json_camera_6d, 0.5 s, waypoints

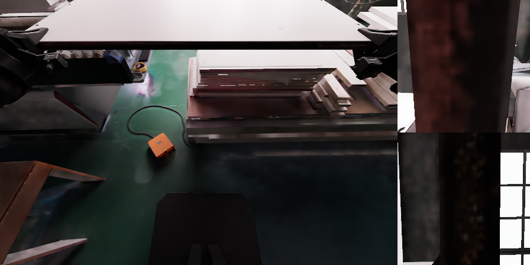R 391 -234 308, -35 -83 44, 0 -47 -88, 19. L -379 -241 316, 16 -88 45, 0 46 89, 19. Base. Camera 588, -1 -51 -86
{"right": {"position": [0.391, -0.234, 0.308], "rotation": [-0.938, 0.306, -0.160, -0.002, -0.468, -0.884], "gripper": 0.019}, "left": {"position": [-0.379, -0.241, 0.316], "rotation": [0.988, 0.137, -0.073, 0.002, 0.455, 0.890], "gripper": 0.019}, "base": [0.000, 0.000, 0.000]}

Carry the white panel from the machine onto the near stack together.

{"right": {"position": [0.391, -0.234, 0.308], "rotation": [-0.938, 0.306, -0.160, -0.002, -0.468, -0.884], "gripper": 0.000}, "left": {"position": [-0.379, -0.241, 0.316], "rotation": [0.988, 0.137, -0.073, 0.003, 0.455, 0.891], "gripper": 0.000}, "base": [0.017, -0.018, 0.000]}
